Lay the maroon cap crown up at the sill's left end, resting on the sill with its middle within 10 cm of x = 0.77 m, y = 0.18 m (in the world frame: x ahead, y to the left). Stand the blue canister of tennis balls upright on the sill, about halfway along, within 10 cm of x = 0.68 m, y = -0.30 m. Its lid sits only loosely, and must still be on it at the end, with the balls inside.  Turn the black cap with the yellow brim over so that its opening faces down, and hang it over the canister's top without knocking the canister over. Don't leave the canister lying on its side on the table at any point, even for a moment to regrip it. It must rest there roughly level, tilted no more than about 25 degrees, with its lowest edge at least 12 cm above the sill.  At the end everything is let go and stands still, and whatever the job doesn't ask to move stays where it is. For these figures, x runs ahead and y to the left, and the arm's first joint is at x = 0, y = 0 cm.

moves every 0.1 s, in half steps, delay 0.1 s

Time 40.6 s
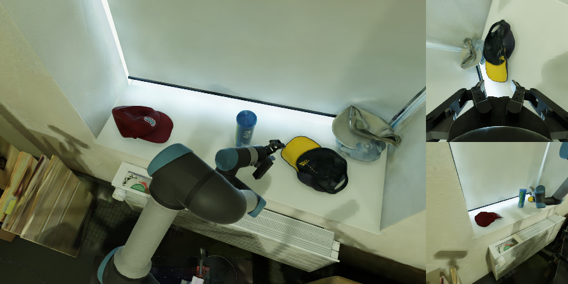C563 R571793389576555536456583467065

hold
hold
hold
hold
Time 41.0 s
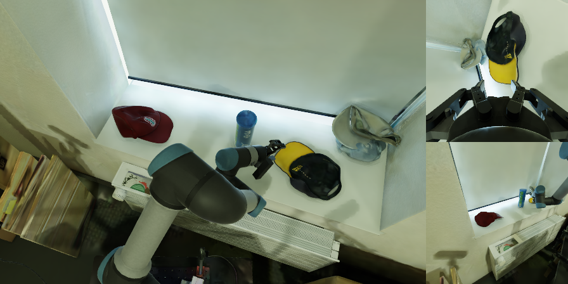C563 R571793389576555536456583467065

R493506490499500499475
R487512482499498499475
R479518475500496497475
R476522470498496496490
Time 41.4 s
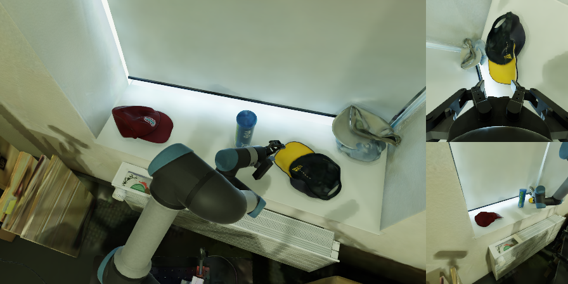C563 R571793388576555535456583467065

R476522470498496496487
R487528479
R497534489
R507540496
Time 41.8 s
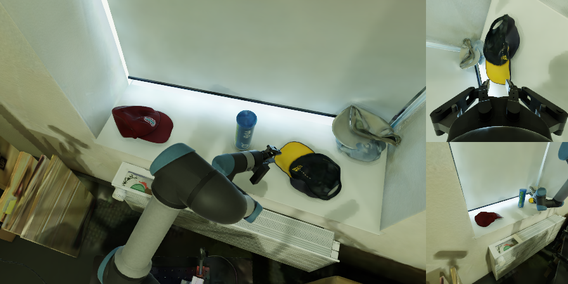C563 R568796385576553537458584466040

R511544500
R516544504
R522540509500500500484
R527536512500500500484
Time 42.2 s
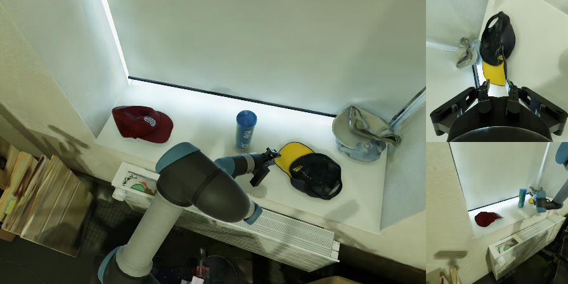C563 R569801385576553537458584465040

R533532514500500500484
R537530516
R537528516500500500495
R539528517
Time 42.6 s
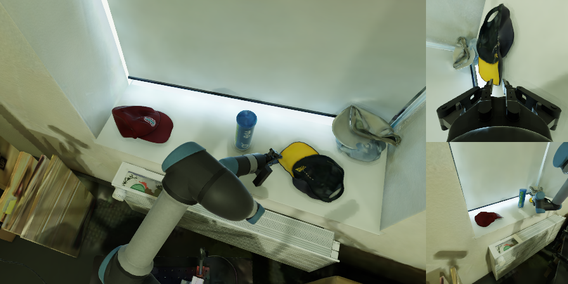C563 R572805386576553537458584465024

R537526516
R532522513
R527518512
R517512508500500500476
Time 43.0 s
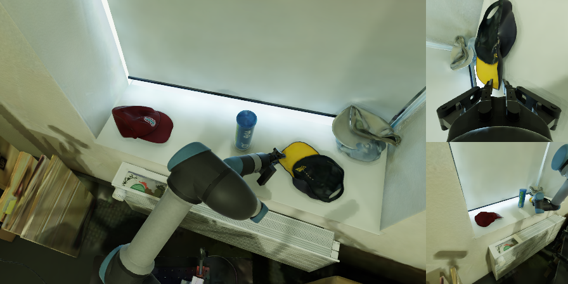C563 R577808389576553537458584465024

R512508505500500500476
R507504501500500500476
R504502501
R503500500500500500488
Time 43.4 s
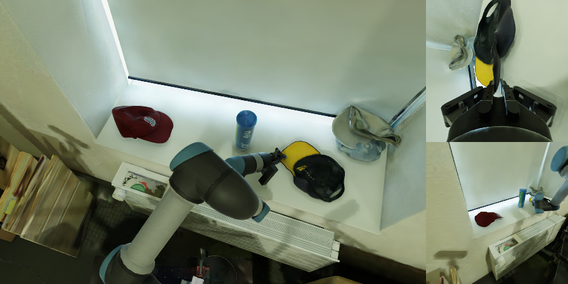C563 R579809389576553537458584465012

R503500500500500500492
R501490496491492492493
R498482493484482482493
R497472489478476474493
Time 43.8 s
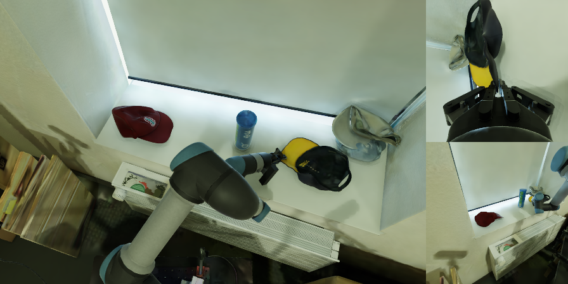C563 R579809389576553537458584465007

R494466486472470468493
R494462486469468466493
R494462483468466464494
R494460483468466464494
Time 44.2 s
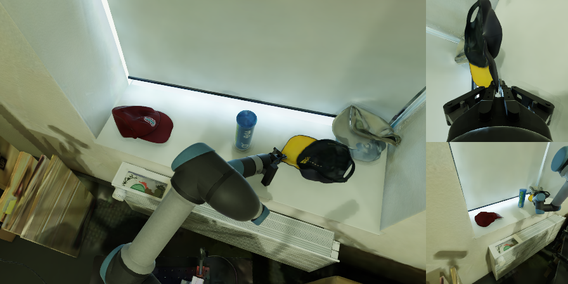C563 R579806388578548540474583451007

R494458483469466463494
R492456485469466463494
R492454485469466463494
R494462489478474471494
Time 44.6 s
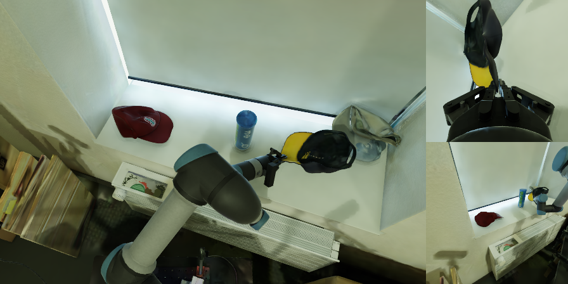C563 R578803386578543545491579439006

R497472492484482479494
R498480496491490489494
R499486499496494493494
R499488499
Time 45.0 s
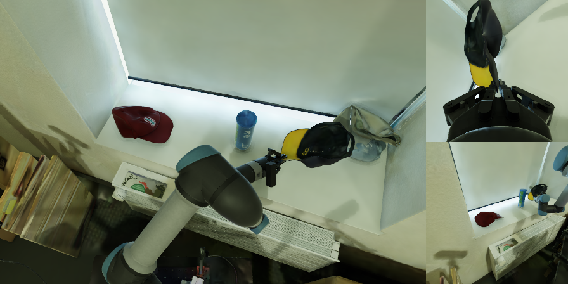C563 R578799385578539549506573432006

R499490499
R499492499
R499494499
hold
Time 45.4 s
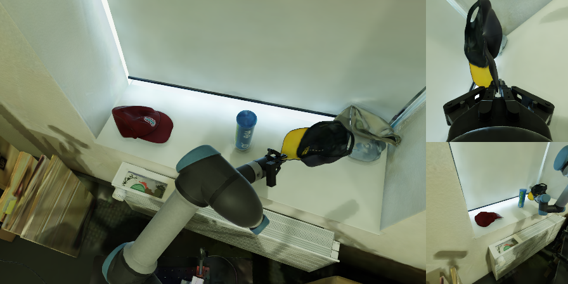C563 R578798385578538550509572431006

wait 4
R501500501
R501498501497498497494
R500494503496496493494
R499486504492492488494
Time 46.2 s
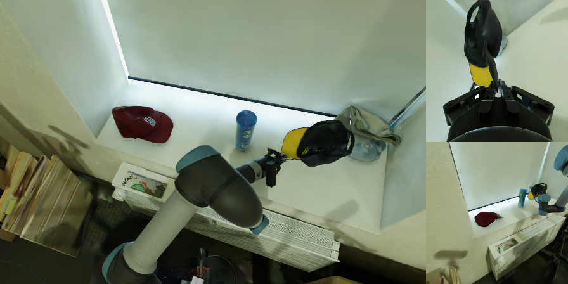C563 R577798385578538550509572431006

R499478504489486482494
R497472506485482475494
R497466506482478469494
R496460507477476463494
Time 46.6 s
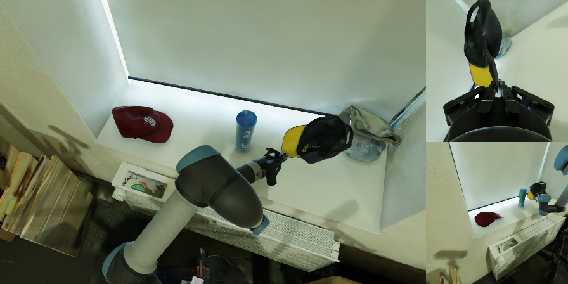C563 R577795385578535552517568429006

R495454506474474457494
R492448506471474451494
R490444505468472446494
R486440503465472440494
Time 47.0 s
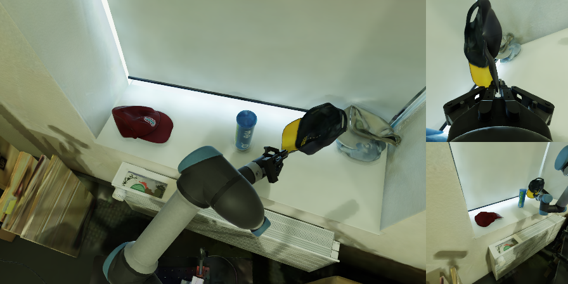C563 R577789386578527557535556425006

R485436502462472435494
R480434501459472429494
R477430498459474424494
R473428497458476419494
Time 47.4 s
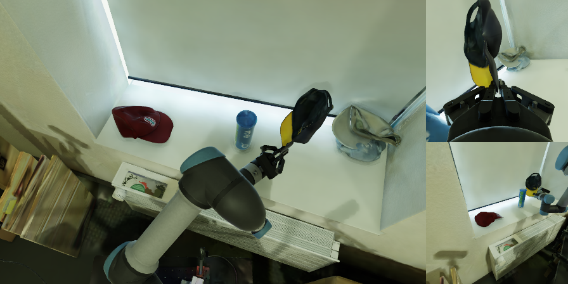C563 R575782387576516563556533424006

R470426494456478415494
R469428493456482412494
R464430491456484410494
R461430489456488407494
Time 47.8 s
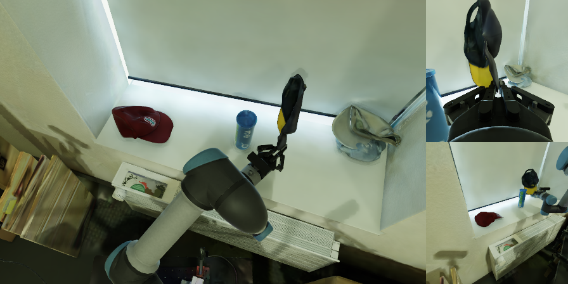C563 R572772386573501569569497427006

R457432487456490407494
R454436485456494404494
R453438483457498405494
R450442480459502404494
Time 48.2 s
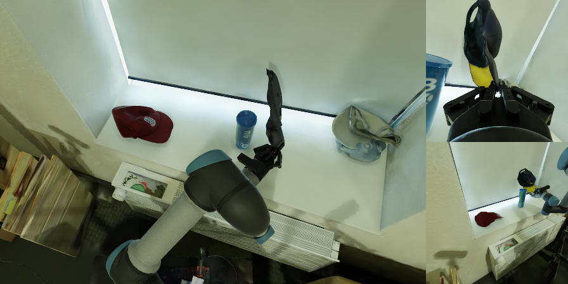C563 R567763385567487573563458435006

R450444480460504405494
R448448479463506408494
R448454479464508409494
R448458479467510412494
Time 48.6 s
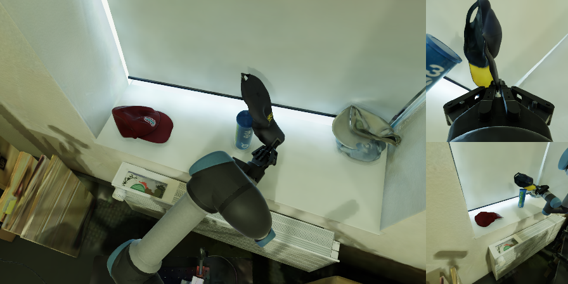C563 R562756383561475576543430443006

R450462480470512418494
R451468482472514422494
R454472482475514427494
R457478484478514433494
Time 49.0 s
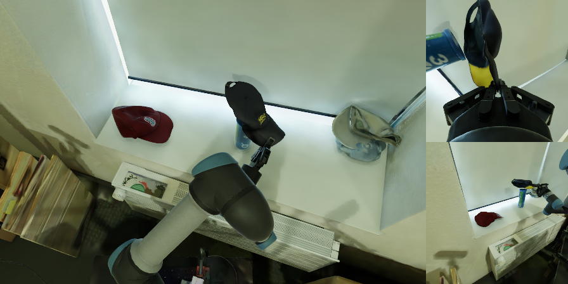C563 R555751381553464577512413452006

R461482486481514441494
R466486487485512448494
R471490490487510458494
R478494491490508466494
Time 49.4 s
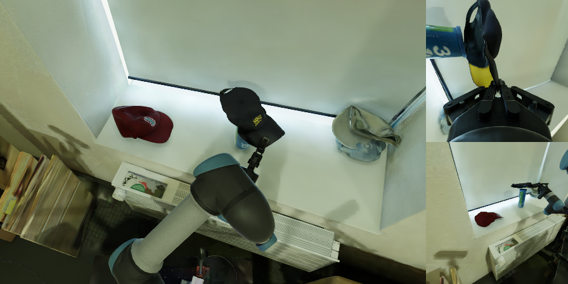C563 R550747379546457578482410460006

R484496493492506476494
R490500496495504485494
R494502497497502492494
R497504497
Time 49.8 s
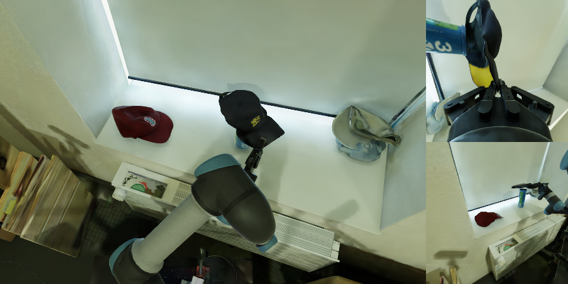C563 R548746378543454578471411464006

R499504499
R500506500
R500506500
R500504500
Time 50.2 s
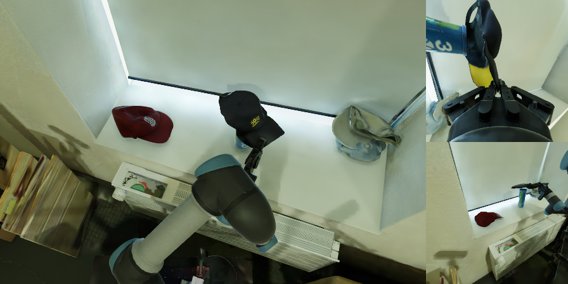C563 R547746378542454578470412464006

hold
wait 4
R503524500
R506570500503500500494
R506592500
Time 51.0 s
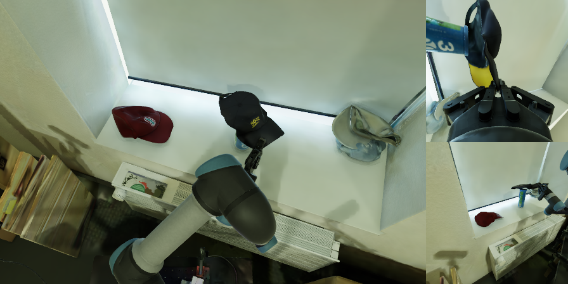C563 R547747378542454578470412465006

R504582498
R503558500
R501534499
R500516500
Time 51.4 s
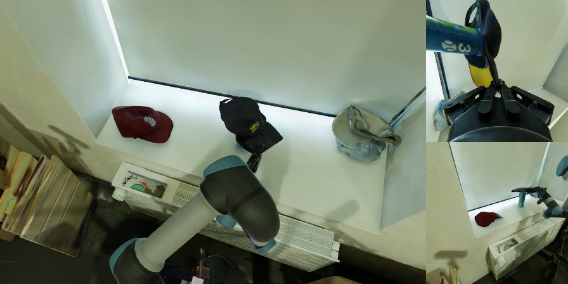C563 R548757378542454578470412464006

R500508500
hold
hold
hold
